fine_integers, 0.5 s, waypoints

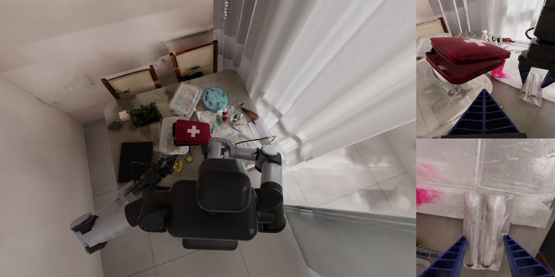R 247 4 50, 0 0 -100, -87 -50 0, 54. L 257 203 180, 75 -59 -29, -62 -78 0, 0. Camera 34 20 1237, 30 0 -95, 3 -100 0
24666,355,4983,27190,-15704,-18,5444,25655,20280,17965,21249,-7367,15760,0

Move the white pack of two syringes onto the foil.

21695,4415,2785,27881,-14375,2,4406,25656,20309,17937,21251,-7379,15747,37
